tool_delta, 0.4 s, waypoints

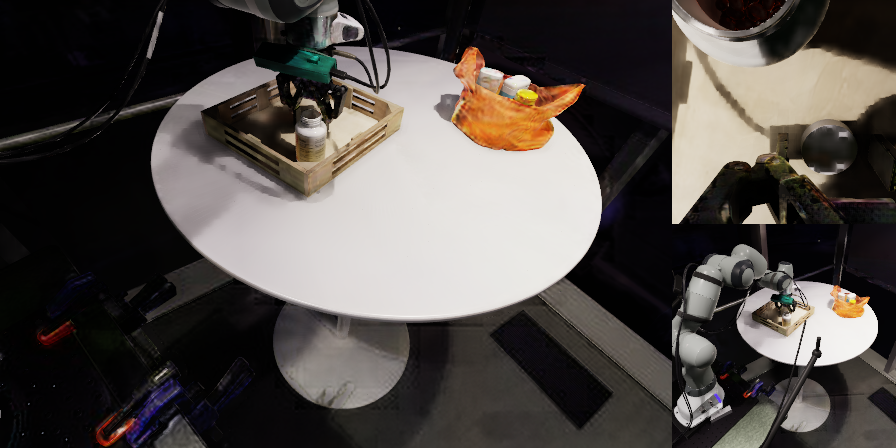R -28 400 648, 1 100 0, -92 1 40, 62. Camera 416, 4 73 68, 100 -6 0

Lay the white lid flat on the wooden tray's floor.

R501499498500500500499
